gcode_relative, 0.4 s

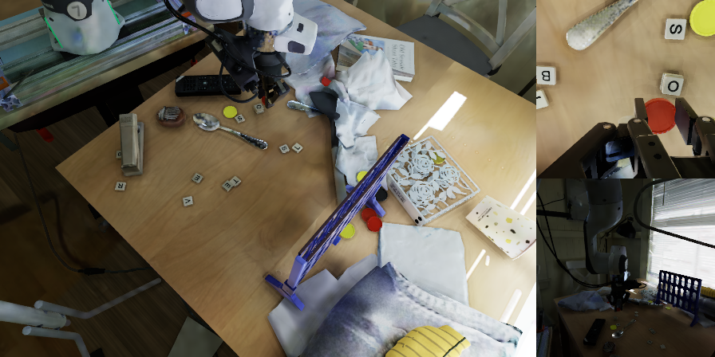R 420 243 61, 0 -1 -100, -100 6 0, 30. Camera 844 -68 676, -37 28 -89, 58 81 2

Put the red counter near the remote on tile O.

G91 G1 X-10.5 Y-6.3 Z-1.1 A-0.1 B-0.2 C-0.5 S0.0
